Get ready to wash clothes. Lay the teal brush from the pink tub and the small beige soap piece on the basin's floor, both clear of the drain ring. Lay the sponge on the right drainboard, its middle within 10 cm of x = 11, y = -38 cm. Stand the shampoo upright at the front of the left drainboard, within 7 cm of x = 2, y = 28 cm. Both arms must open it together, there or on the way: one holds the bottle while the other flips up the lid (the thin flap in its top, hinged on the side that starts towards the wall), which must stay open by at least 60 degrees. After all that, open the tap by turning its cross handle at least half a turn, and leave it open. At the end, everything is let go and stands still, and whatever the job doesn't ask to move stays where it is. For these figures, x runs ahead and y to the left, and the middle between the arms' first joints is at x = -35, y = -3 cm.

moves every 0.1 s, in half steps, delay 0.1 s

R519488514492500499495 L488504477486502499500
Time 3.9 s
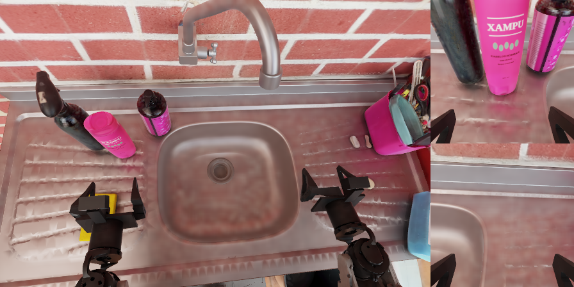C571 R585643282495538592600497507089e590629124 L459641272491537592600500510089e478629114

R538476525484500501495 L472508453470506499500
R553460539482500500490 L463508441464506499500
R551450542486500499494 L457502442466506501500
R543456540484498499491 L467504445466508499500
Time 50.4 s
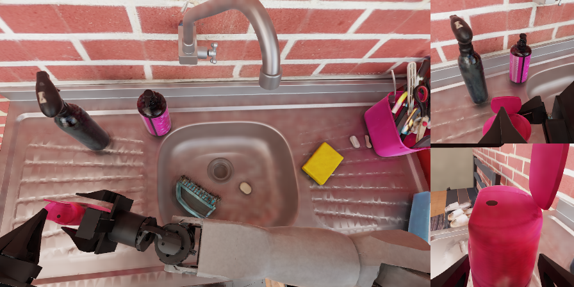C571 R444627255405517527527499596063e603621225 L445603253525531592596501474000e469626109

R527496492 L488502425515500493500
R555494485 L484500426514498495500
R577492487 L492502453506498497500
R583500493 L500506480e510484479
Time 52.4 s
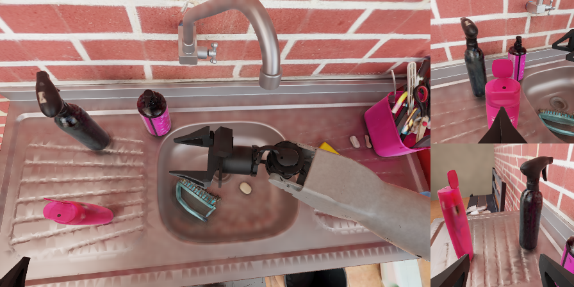C571 R493615282401510506507505600064e642602225 L442604238525521594597500474000e481617094

R557476561500494504500
R557482557500494502500
R555482557500494502500
R555478557500494504500e508490505
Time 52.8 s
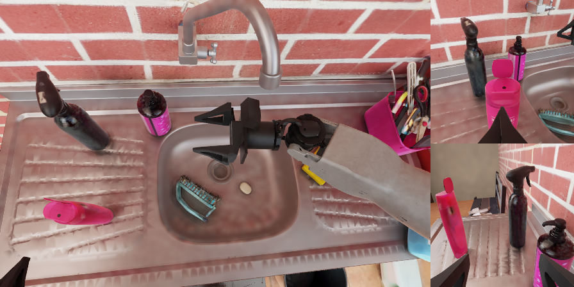C571 R504611292400508501501506600064e645598227 L442604238525521594597500474000e481617094

R557478559500496504505e504492504
R555480557500496504505
R554488551500494502500
R556484553500494502500
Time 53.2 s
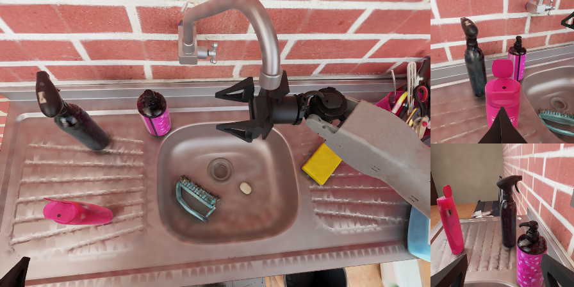C571 R514607302400505496496507600068e646595229 L442604238525521594597500474000e481617094

R555478557500494504500
R557470561502496504500
R553474563500496504500
R547476560500496504500e484496519
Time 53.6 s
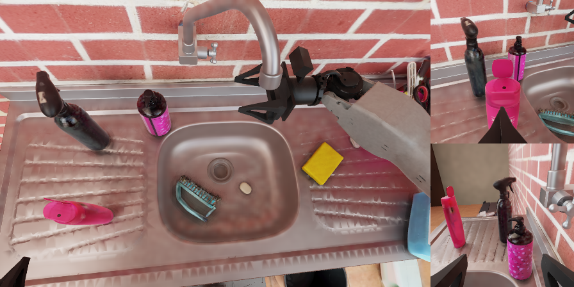C571 R525604312400503491491508599068e646592231 L442604238525521594597500474000e481617094

R529484541e487502511
R509484537500502504500
R501492532498502502500
R504490543
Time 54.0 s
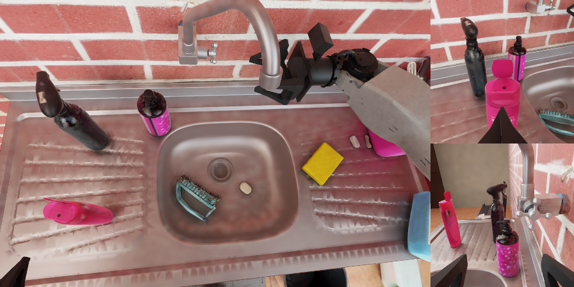C571 R531600320400501491491507599068e644591234 L442604238525521594597500474000e481617094

R495490534500506502500
R484486527502508502500
R479490516500508502500
R481494510500506500500
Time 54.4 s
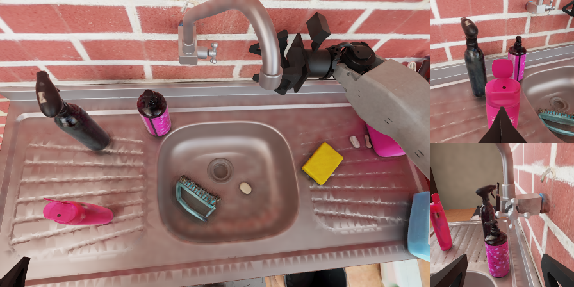C571 R531600327400500495496508600068e641592236 L442604238525521594597500474000e481617094

R485494509
R487494509500504500500
R485494511500506500500
R485496511
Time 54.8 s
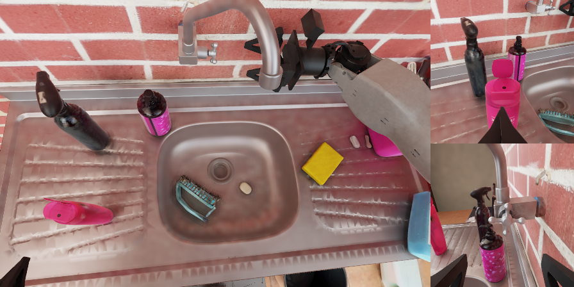C571 R528599328400500499499508600068e640592237 L442604238525521594597500474000e481617094

R490496505
R494496503
R498496502
hold
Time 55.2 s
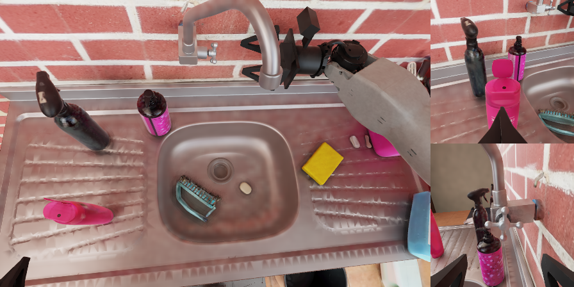C571 R526599329400500500500508600068e639593238 L442604238525521594597500474000e481617094

hold
R478498502
R454496502
R442492501
R444494495
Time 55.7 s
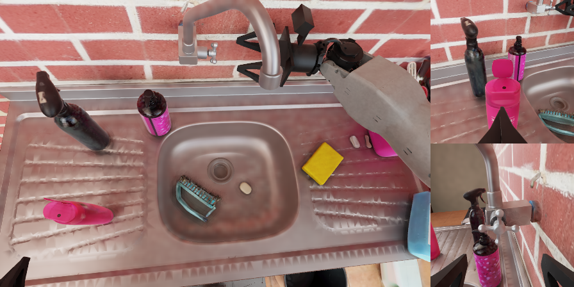C571 R522599330400501501501508600068e636593239 L442604238525521594597500474000e481617094

R456496496
R476498498
R480496500
R482498500
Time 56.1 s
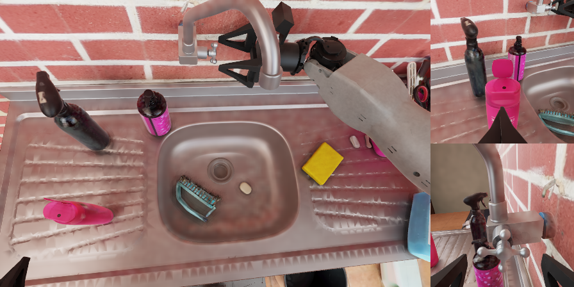C571 R514598329400500500500508600068e632594241 L442604238525521594597500474000e481617094

R482500500
R480500498
R482500498e484512499
R482500500e486512499
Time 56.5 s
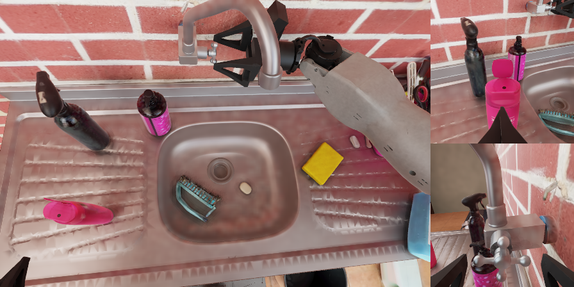C571 R511598329400501500500508600068e630595242 L442604238525521594597500474000e481617094

R482496498
R490502499500502502460
R496504498500500500460
R500504500500502500460
